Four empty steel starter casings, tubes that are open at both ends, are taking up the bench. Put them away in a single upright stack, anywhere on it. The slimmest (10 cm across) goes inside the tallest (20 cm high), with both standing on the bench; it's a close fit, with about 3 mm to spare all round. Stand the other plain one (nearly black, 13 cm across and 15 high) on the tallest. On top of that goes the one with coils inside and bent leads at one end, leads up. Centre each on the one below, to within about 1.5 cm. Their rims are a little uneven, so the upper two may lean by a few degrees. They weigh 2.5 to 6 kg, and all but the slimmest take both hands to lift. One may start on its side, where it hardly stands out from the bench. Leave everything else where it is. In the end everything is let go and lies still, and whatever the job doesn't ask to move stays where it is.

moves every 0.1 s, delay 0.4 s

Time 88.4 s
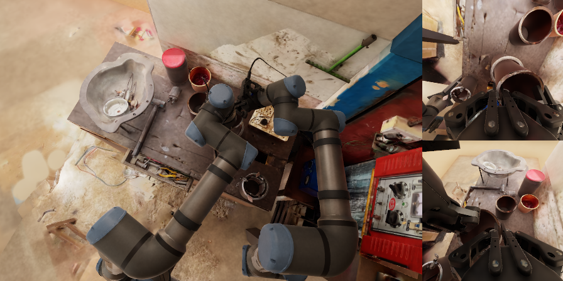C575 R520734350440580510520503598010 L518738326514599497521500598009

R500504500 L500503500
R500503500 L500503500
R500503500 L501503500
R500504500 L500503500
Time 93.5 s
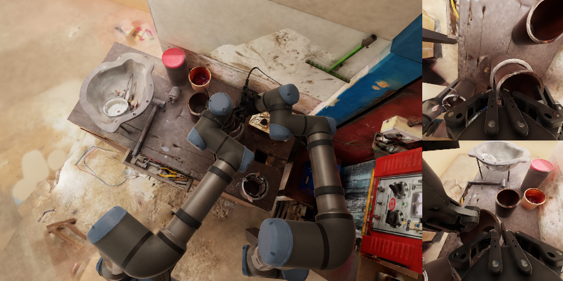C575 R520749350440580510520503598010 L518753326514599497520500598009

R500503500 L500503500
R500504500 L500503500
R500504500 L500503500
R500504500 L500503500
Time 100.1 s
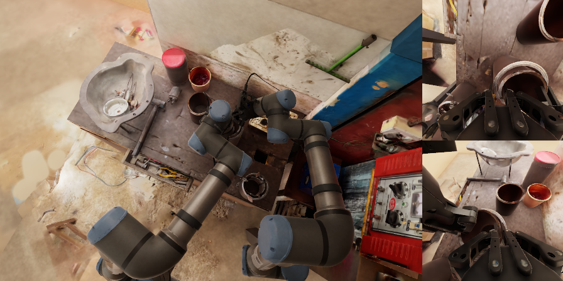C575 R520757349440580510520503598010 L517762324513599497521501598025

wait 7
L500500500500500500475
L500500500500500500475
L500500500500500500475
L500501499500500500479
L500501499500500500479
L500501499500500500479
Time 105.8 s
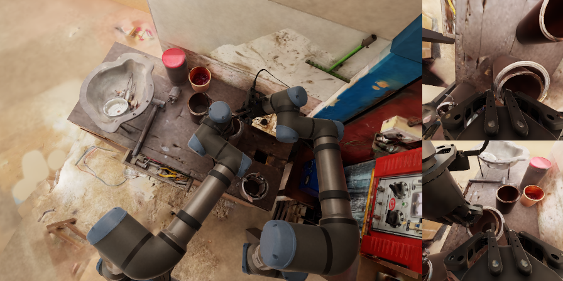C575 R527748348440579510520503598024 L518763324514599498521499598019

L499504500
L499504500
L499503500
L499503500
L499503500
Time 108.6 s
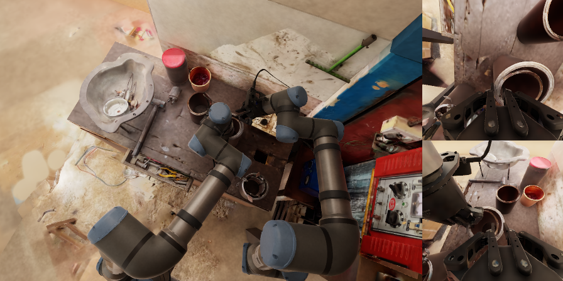C575 R527748348440579510520503598024 L518765324514599498521500598018

L499505500
L499505500
L499505500
L499505500
L499505500
L499505500
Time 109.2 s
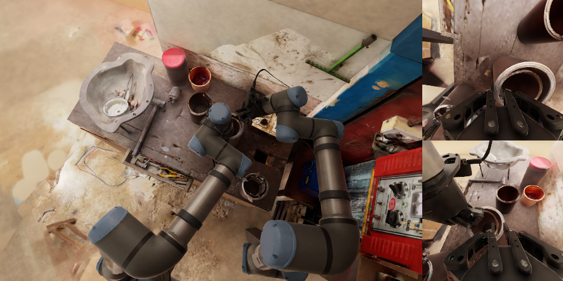C575 R527748348440579510520503598024 L518766324514599498521499598018

L499505500
L499504499
L499504499
L499504499
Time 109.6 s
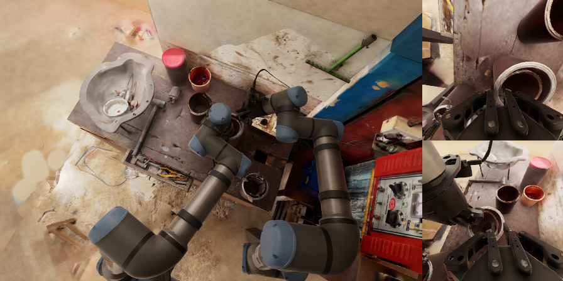C575 R527748348440579510520503598024 L518767324514599498521499598018

L499504500
L499504500
L499505499
L499505499
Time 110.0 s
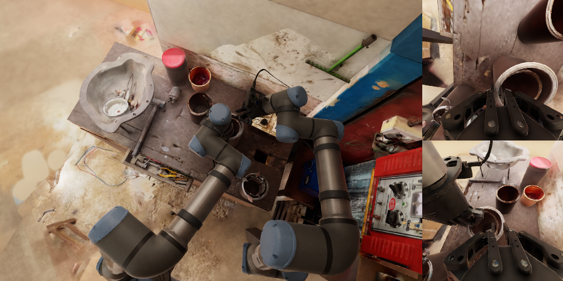C575 R527748348440579510520503598024 L518767324514599498521499598018

L499504499
L500500500
hold
L501500501
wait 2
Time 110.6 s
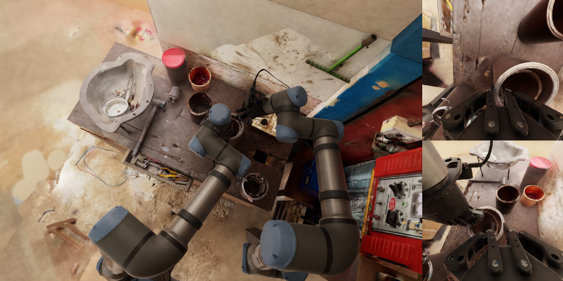C575 R527748348440579510520503598024 L518767324514599498521499598018

hold
hold
hold
hold
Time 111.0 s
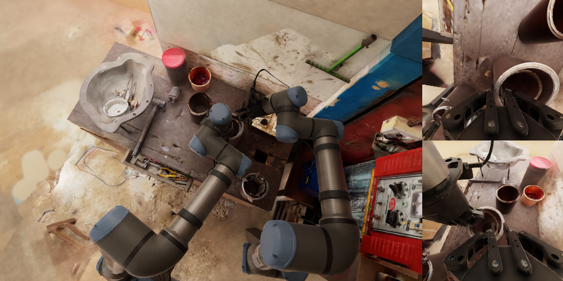C575 R527748348440579510520503598024 L518767324513599497521500598018

hold
hold
hold
hold
hold
hold
hold
hold
hold
hold
L501500500
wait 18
L500500500501500499514
hold
hold
L500499500500500500494
L501499500500500500487
L501499500500500500487
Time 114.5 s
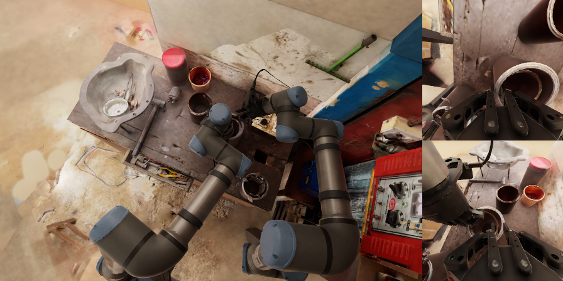C575 R527748348440579510520503598024 L518768324514599498521499598023

hold
hold
hold
hold
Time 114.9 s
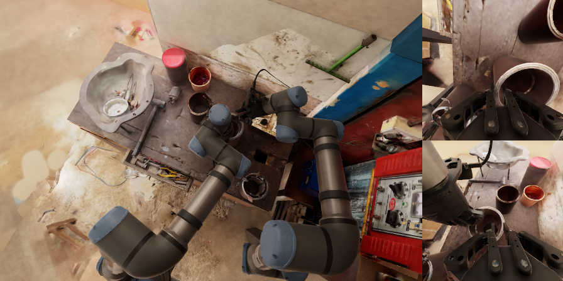C575 R527748348440579510520503598024 L518768324514599498521499598018

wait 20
L499500499500500500514
L499500498500500500514
L499500497500500500514
L500498498
L500498499
hold
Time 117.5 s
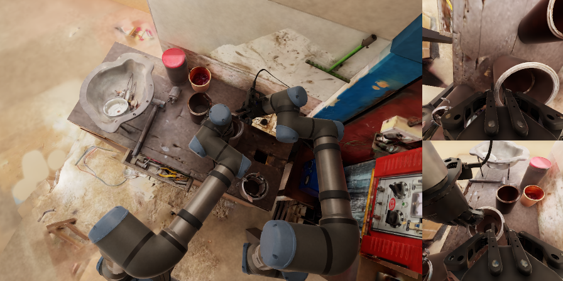C575 R527748348440579510520503598024 L518768323514599498521500598031

hold
hold
hold
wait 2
L499496500
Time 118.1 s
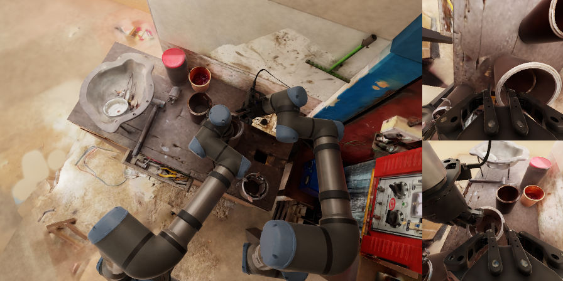C575 R527748348440579510520503598024 L518768323514599498521499598033

R499500501 L499493500
R498501502 L498488500
R497501502 L498485501
R497501503 L497483501
R498500502 L498486502
R497501505 L496487503
R495501507 L494487505500501499500
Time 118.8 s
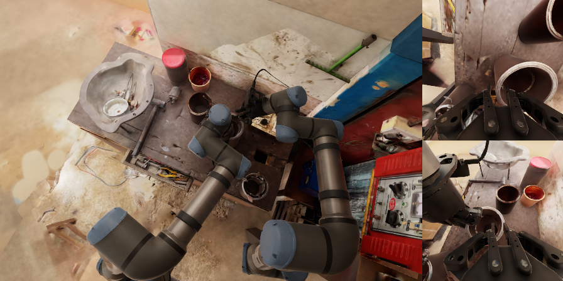C575 R526749348440579510520503598024 L517764323514599498521499598033

R493501509500500499500 L491486505
R492500508 L492485506500501498500
R494500507500501498500 L493488505
R493500509 L492493507500500498500
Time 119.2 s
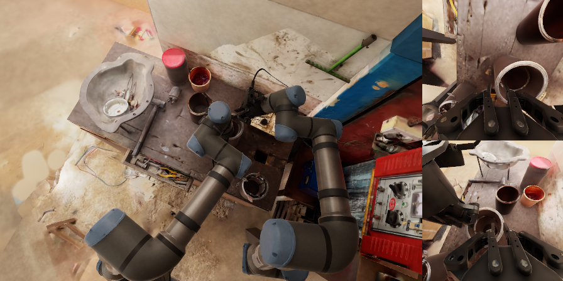C575 R525749349440579510520503598024 L516759323514599498521499598033

R491500511499501498500 L490497508500500497500
R489500513499501498500 L487499511500501496500
R489500512499501497500 L487500511500501496500
R489500512499501497500 L487501511499501497500
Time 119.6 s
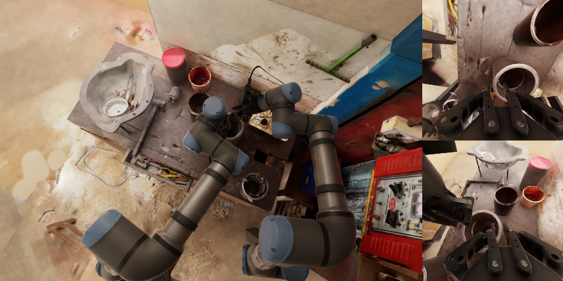C575 R522749352442581510521503598024 L514755325516599498522499598033

R489500513 L488502511499501497500
R489500513499501498500 L488502511499501497500
R491500511499501498500 L490502509
R490500511499501497505 L490501510500501498500
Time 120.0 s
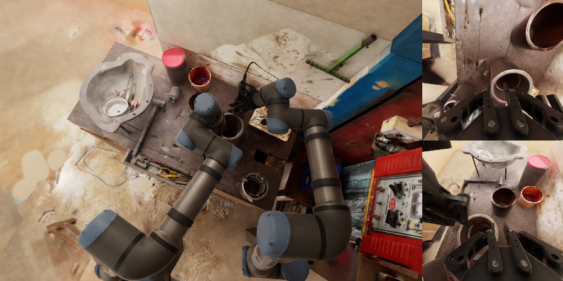C575 R519749356444582510522504597024 L509755329520598498523498597033

R490501511499501497505 L489502510500501497500
R489500512499501497505 L487502511500502496500
R489500512 L488502511500501497500
R489500513499500498500 L488502511499501497500
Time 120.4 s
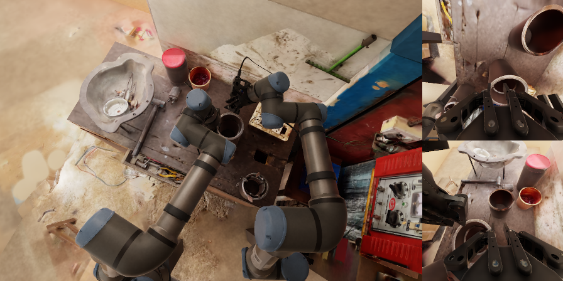C575 R515750360447584509523504597024 L506754332523597497524497597033

R489501513499501498500 L488502511499501497500
R489500513499501497500 L487502511499501497500
R491500510 L489502509500501498500
R491500511499500498500 L489502510500501497500
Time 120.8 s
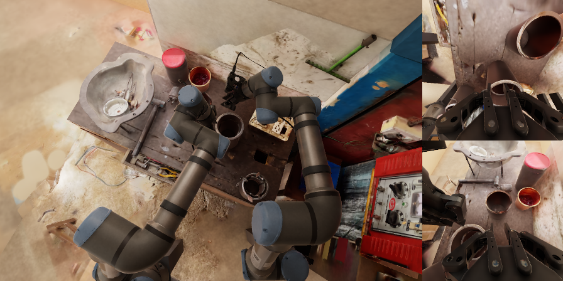C575 R511750365449586509524505597029 L501754336527596497525496597033

R491501511499501498500 L489502510500501497500
R489502513499501497500 L488503512499501496500
R489502512499501497500 L488503511499501497500
R489501512499501497500 L487503511499501497500
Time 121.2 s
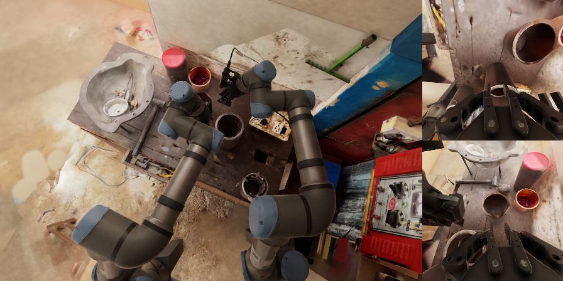C575 R508750369452587508525505597029 L497754339531595496526496596033

R489501512 L487502511500501497500
R489501512499501498500 L487503511500501497500
R490501510 L490503509500501497500
R491504509499501498500 L491505510
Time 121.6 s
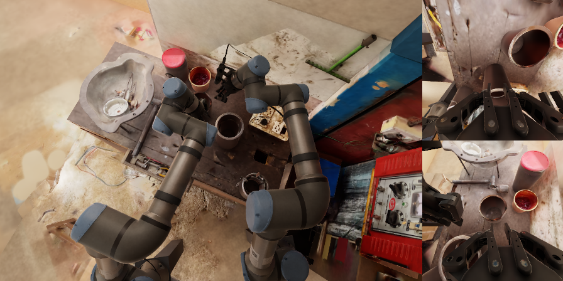C575 R504750374455589507527506596029 L493755343535594495528495596033

R491508508 L491507510499500498500
R490510509 L489509511
R490510509499500499500 L489510511499501498500
R490510510 L490510511
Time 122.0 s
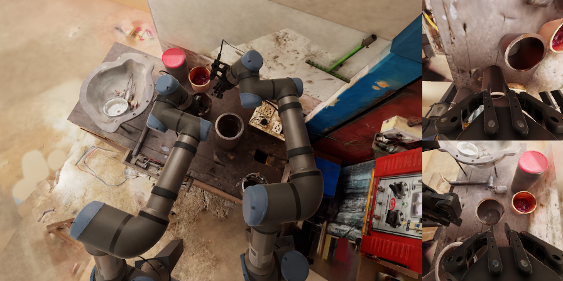C575 R500751377457590507528506596029 L490755347538592495528494596033

R490511509499500498500 L490510511
R490511508 L490509510500500499500
R492508507 L491508509
R494508505 L493508508
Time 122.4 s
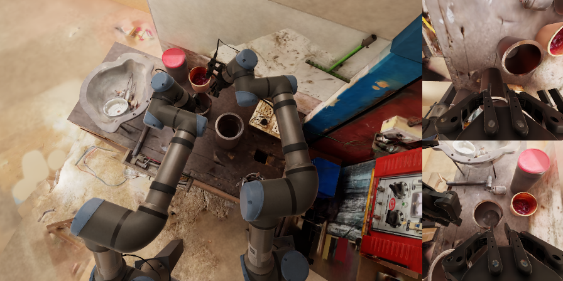C575 R497754381458591506528507596029 L486758351540592494529494595033

R495508504 L495509507
R495510503 L496509506
R496509503 L496509505
R496508503 L496508505
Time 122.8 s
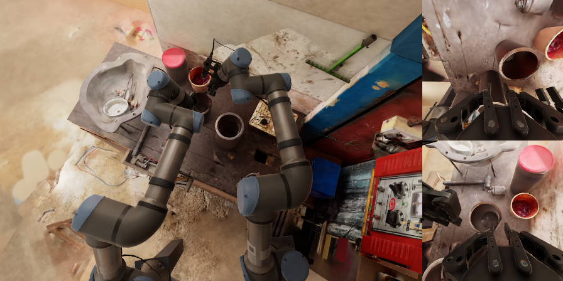C575 R494758383459591506528507596029 L483760354540591494529493595033

R497508502 L496508505
R497507502 L497507505
R497506502 L497506504
R497507502 L497506504
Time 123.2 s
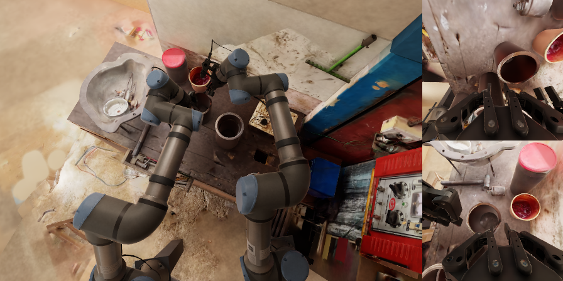C575 R492761384459591506528507596029 L482763355540591494529493595033

R497506502 L497505503
R498504502 L498505503
R498503501 L498505503
R499503501 L498505503
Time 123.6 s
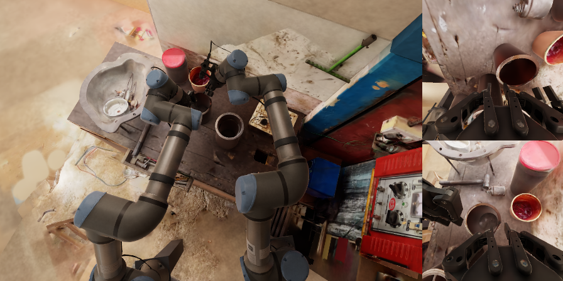C575 R491763385459591506528507596029 L481764357540591494529493595033

R498504501 L498504503
R498504501 L498504502
R498504501 L498504502
R499503501 L498504502
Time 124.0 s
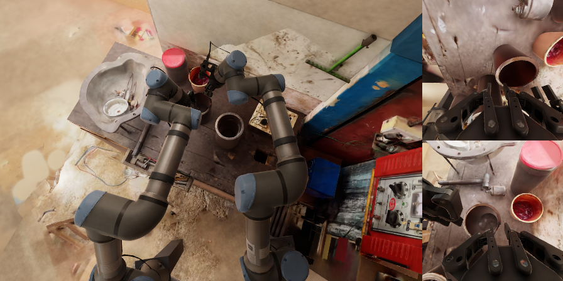C575 R491764385459591506528506596029 L480765357540591494529493595033

R499502501 L499505502
R499502501 L499504502
R499503501 L498504502
R499503501 L498504502
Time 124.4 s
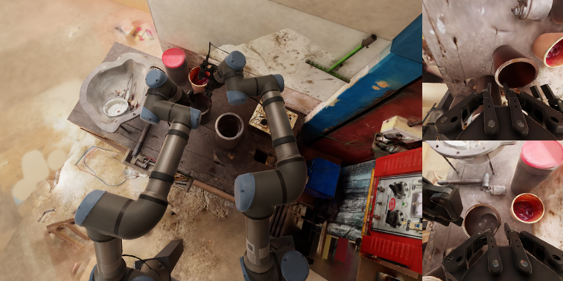C575 R490766385459591506528507596029 L480766358540591494529493595033

R498503501 L498504502
R498502501 L499504502
R498503501 L498504502
R499502502 L499504502
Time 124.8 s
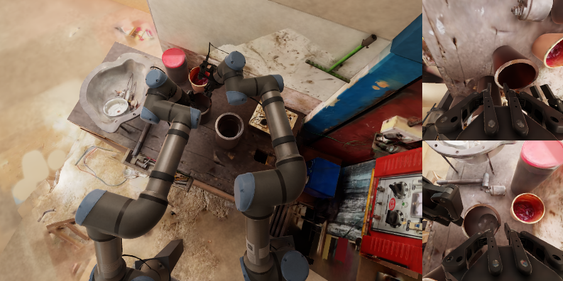C575 R490767385459591506528507596029 L480767358540591494529493595033

L499503502
L499502501
L499502501
L499502500
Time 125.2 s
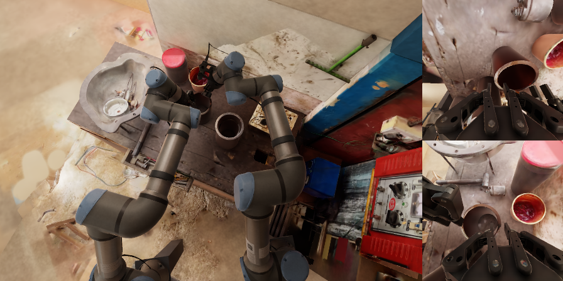C575 R489768386459591506528507596029 L479767359540591494529493595033

L499502500
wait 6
R499503500 L502505500
R497506500 L503508500
R497506500 L503507500
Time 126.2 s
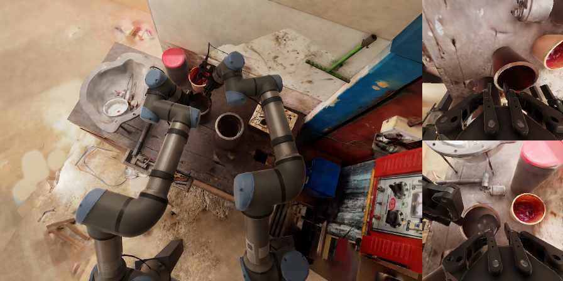C575 R489768386459591506528507596029 L479768359540591494529493595033

R497507500 L504506500
R498508500 L504507500
R497509500 L505508500
R497508500 L504507499
R497507499 L504506499
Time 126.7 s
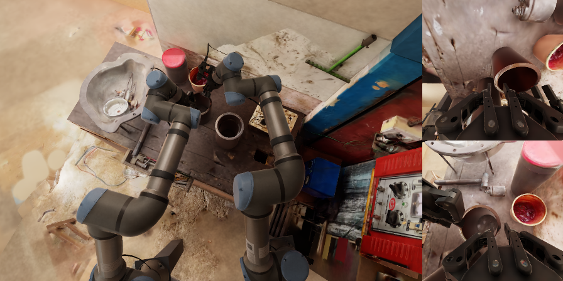C575 R488769386459591506528506596029 L479770359540591494529494595033

R498507499 L504506500499500499500
R499505499 L503504500
R499504500 L503503500
R499505500 L502502500
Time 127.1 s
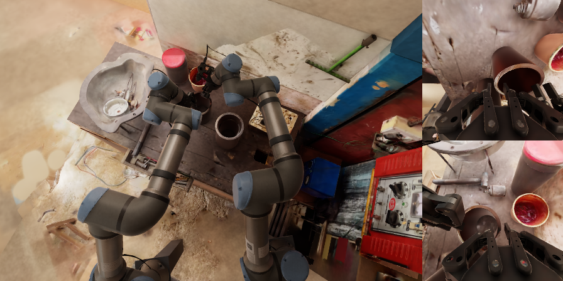C575 R487772387459591506528506596029 L480773359540591494529494595033

R498505500 L502502501
R498504500 L503503500
R498504499 L503504500
R499504500 L503504499
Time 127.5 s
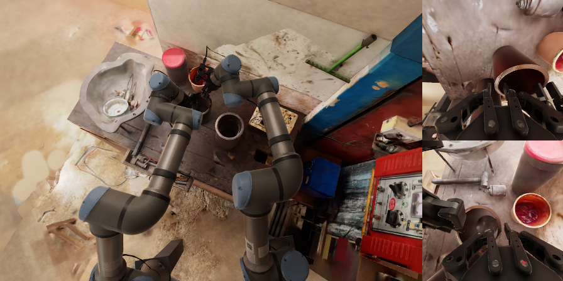C575 R487773386459591506528507596029 L481774359541591493529494596033

R499504499 L502503500
R499504500 L502502500
R499503500 L502501500
R499504500 L503502500
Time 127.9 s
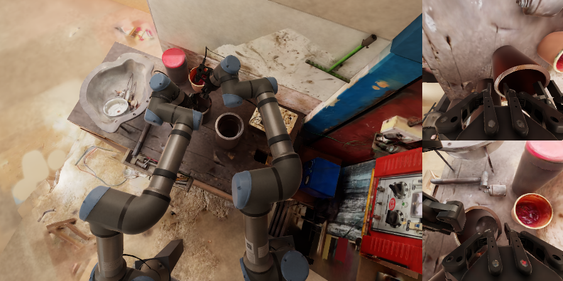C575 R486774387459591506528506596029 L482776359541591493529494596033

R499503500 L503502500
R499503499 L503502500
R499503499 L502502500
R499504499 L502503500
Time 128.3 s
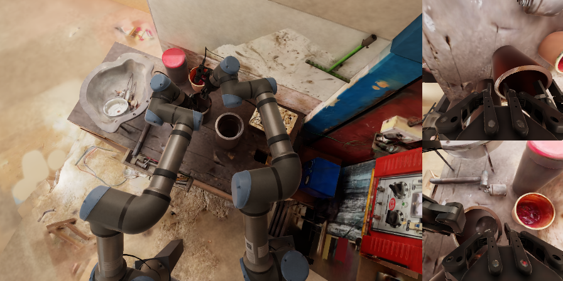C575 R486776387459591506528506596029 L482777359541591493529494596033

R499503500 L502502500
R499503500 L503502500
R499502499 L502501500
R500501500 L502501500
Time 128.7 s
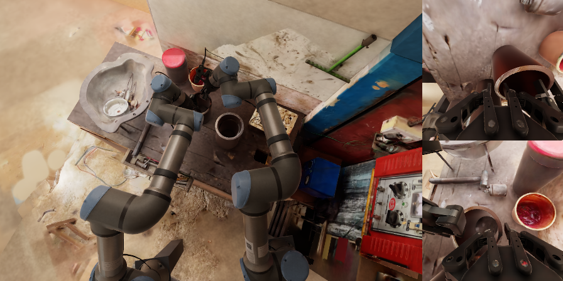C575 R485776387459591506528506596029 L483777359541591493529494596033

hold
hold
hold
hold
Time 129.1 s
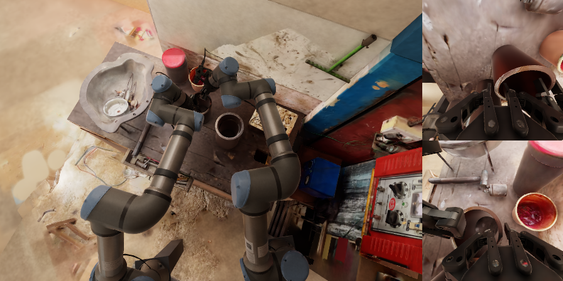C575 R485777387459591506528506596029 L483778358541591493529494596033

R500501500500501500491 L501500500501500500486
R500501500500501500491 L500500500500500500486
R500500500500501500491 L500499500500500500486
L500497500
R500500500 L500500500
R500500500
R501501497 L500500502
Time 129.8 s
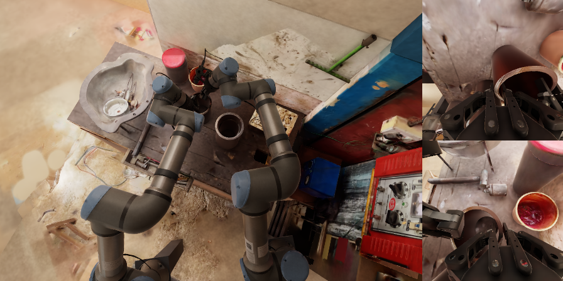C575 R485778386459591506529507595020 L483780359541591493529494596019

R501499498
R500497500
R500497500
R500497500
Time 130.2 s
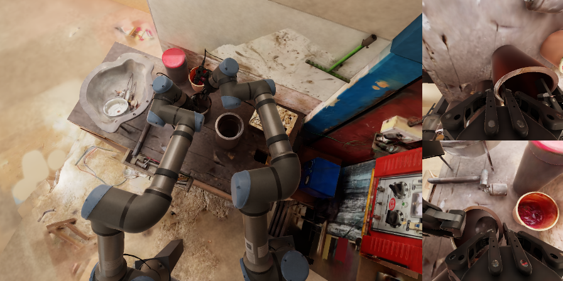C575 R485778386459591506529507595020 L483780359541591493529494596019

R500497500500500500480 L500500501500500500480
R499498500500500500480 L500500501500500500480
R499498500500500500481 L500500501501500500481
R497498499500500500483
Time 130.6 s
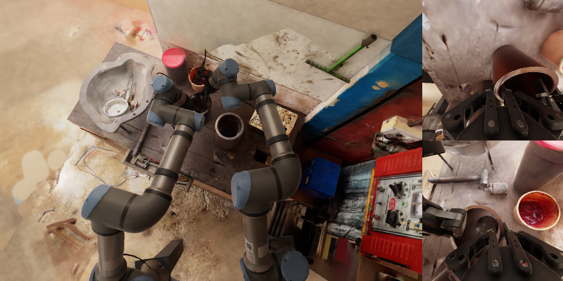C575 R485778386459591506529507595020 L483780359541591493529494596019

R497498499500500500483
R500500500500500500483 L500500500
R500500500 L500500500500500500490
L499499500
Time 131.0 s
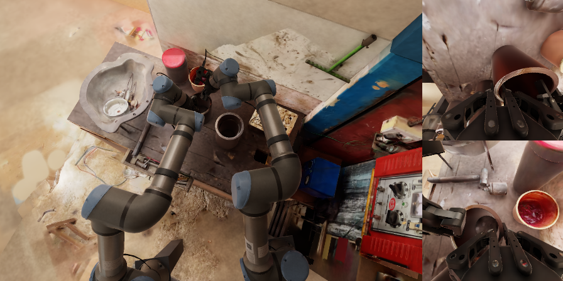C575 R486778386460591506529507595017 L483780359541591493529494596018

L499498499
hold
hold
R500500500500500500514 L499498500500500500514
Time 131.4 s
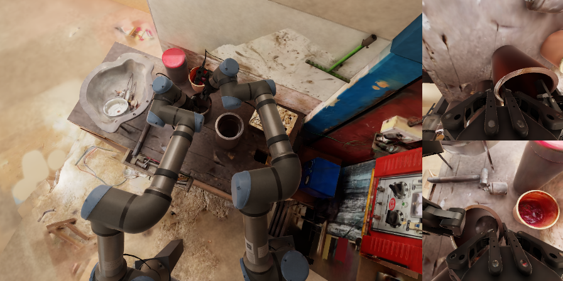C575 R486778386460591506529507595017 L483780358541591493529494596018

R500500500500500500511 L499498500500500500510
R500500500500500500511 L499498499500500500510
L500498500
hold
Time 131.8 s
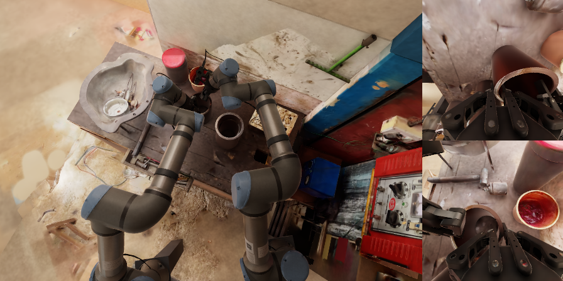C575 R486778386460591506529507595017 L483780358541591493529494596018

hold
hold
hold
hold
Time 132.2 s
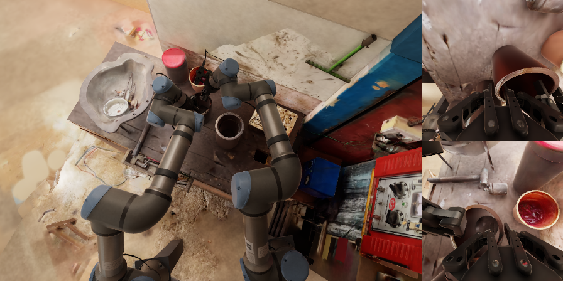C575 R486778386460591506529507595028 L483780358541591493529495596028

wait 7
R499499500 L500499500
R498499500 L500498500
R498499501 L500498500
R497499501 L500498500
R497499501 L500498500
R497501500 L500497500501500501500
R497501501 L501497500
R497502501 L501498500
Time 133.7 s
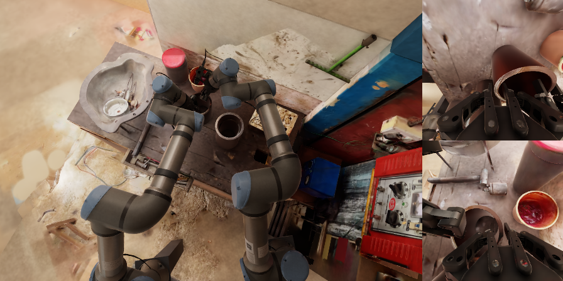C575 R486777386460591506529506595028 L483779358541591493529494596028

R498502500
R498502499
R499502499
hold
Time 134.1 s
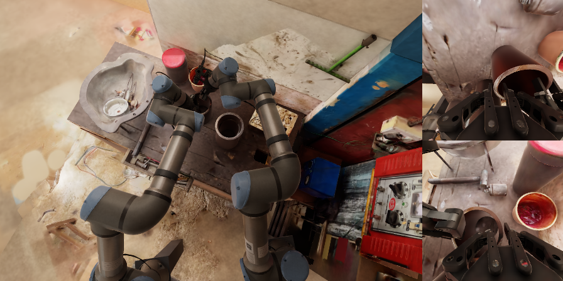C575 R485777387460591506529506595028 L483777359541591494529493596028

hold
hold
R499501500500499501491 L500501500500500500491
R500501500500500501491 L500501500500500500491
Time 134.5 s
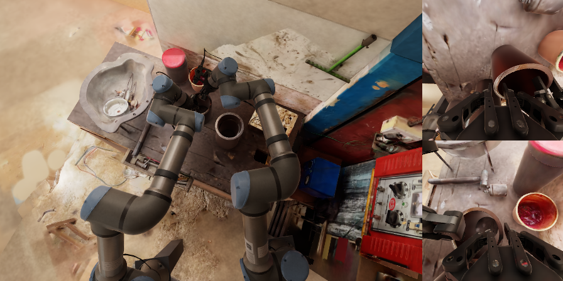C575 R485777386460591506529507595028 L483777359541591494529493596028

R500501500500500500492 L500501500500500500491
hold
hold
hold
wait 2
